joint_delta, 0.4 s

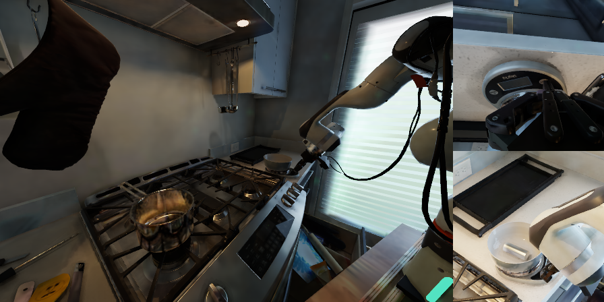R joints -59 38 39 -124 34 170 -94, 593 -185 37, 44 27 -86, -51 86 0, 0. Camera -5 549 426, 87 -41 -29, -43 -90 0

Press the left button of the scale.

R412414556447517450489540
